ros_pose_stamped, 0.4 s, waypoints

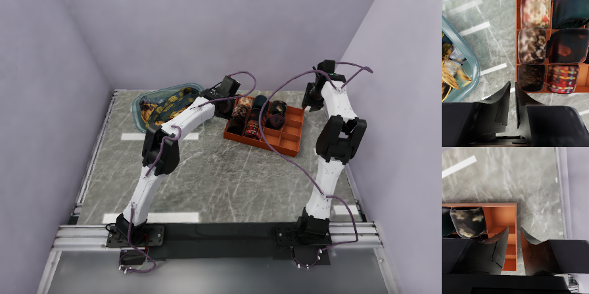R 533 -405 116, 46 -15 -88, -32 -95 0, 25. L 485 -28 117, 59 -19 -78, -31 -95 0, 9. Camera -119 10 858, 51 -2 -86, -1 -100 2
right_pose: {position: {x: 0.5331, y: -0.4053, z: 0.1164}, orientation: {x: 0.956, y: -0.156, z: 0.246, w: 0.039}}
right_gripper: {position: 0.0250}
left_pose: {position: {x: 0.4850, y: -0.0275, z: 0.1170}, orientation: {x: 0.933, y: -0.148, z: 0.325, w: 0.050}}
left_gripper: {position: 0.0087}

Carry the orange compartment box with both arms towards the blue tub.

right_pose: {position: {x: 0.5354, y: -0.4070, z: 0.0865}, orientation: {x: 0.956, y: -0.155, z: 0.245, w: 0.038}}
right_gripper: {position: 0.0240}
left_pose: {position: {x: 0.4888, y: -0.0345, z: 0.0895}, orientation: {x: 0.934, y: -0.147, z: 0.323, w: 0.049}}
left_gripper: {position: 0.0072}
